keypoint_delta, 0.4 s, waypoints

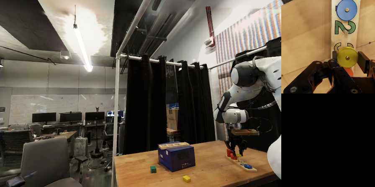R 648 331 828, -1 100 -2, -99 0 12, 36. Camera 392, 1 -14 99, 100 4 0

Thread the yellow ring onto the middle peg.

R500502501467499509538500501
